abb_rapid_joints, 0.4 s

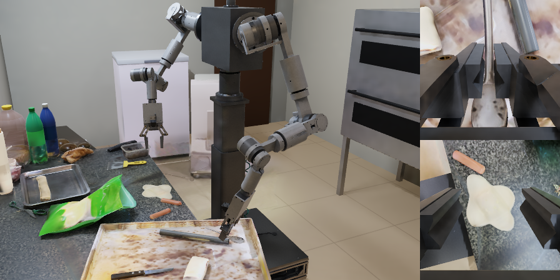R joints 131 -93 -119 -83 32 92 -20, 431 1 232, 10 36 -93, 97 -25 0, 56. L joints 104 86 -116 -90 -40 71 68, 343 588 89, 22 -31 -93, -80 -60 1, 8. Torso joints 224. Base. Camera 864 1676 890, -37 -86 -34, -92 39 0
T_ROB_R: MoveAbsJ [130.5,-93.2,-118.8,-82.8,31.8,91.7,-19.5], vmax, fine, tool0;
T_ROB_R: g_MoveTo 56.3;
T_ROB_L: MoveAbsJ [104.3,85.5,-116.1,-89.6,-40.1,71.3,68.3], vmax, fine, tool0;
T_ROB_L: g_MoveTo 8.4;
Set_torso [223.6];
Set_base [0.0,0.0,0.0];

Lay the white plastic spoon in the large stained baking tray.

T_ROB_R: MoveAbsJ [129.8,-93.1,-118.1,-83.0,31.4,91.5,-18.5], vmax, fine, tool0;
T_ROB_R: g_MoveTo 57.6;
T_ROB_L: MoveAbsJ [104.4,85.4,-116.3,-89.6,-40.2,71.2,68.4], vmax, fine, tool0;
T_ROB_L: g_MoveTo 0.0;
